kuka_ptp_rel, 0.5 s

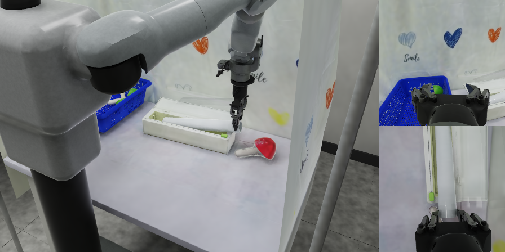R joints 45 61 -121 72 49 -12 -47, 558 -266 103, 1 0 -100, 99 12 1, 43. L joints 98 -74 -35 -129 -12 17 2, 418 217 221, 96 -14 -25, -15 -99 0, 89. Camera -493 -652 840, 73 40 -56, 48 -88 0

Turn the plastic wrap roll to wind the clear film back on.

R: PTP_REL {A1 -4.24, A2 4.58, A3 0.05, A4 -10.97, A5 2.75, A6 2.36, A7 -12.50}
R: GRIP(2.4)
